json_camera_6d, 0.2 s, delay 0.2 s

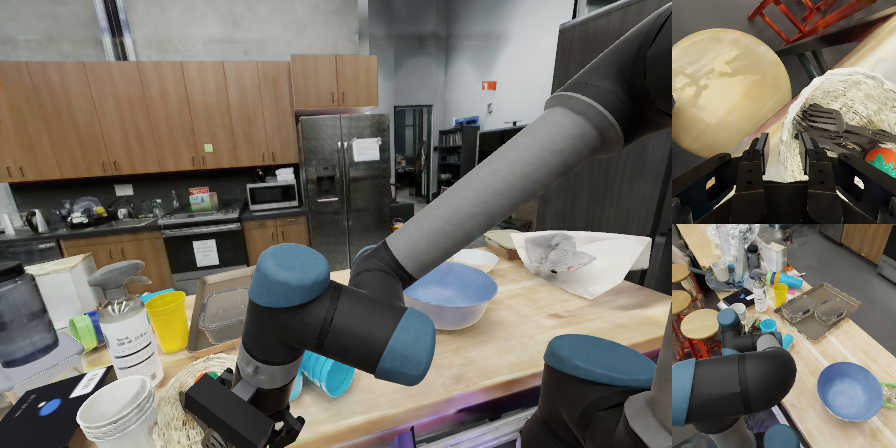R -123 302 381, -27 88 38, -88 -39 27, 28. Camera 435, -7 -97 -25
{"arm": {"position": [-0.123, 0.302, 0.381], "rotation": [-0.384, 0.260, -0.886, -0.882, -0.386, 0.269], "gripper": 0.028}}

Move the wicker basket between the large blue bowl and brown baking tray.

{"arm": {"position": [-0.126, 0.309, 0.385], "rotation": [-0.385, 0.258, -0.886, -0.881, -0.388, 0.270], "gripper": 0.028}}
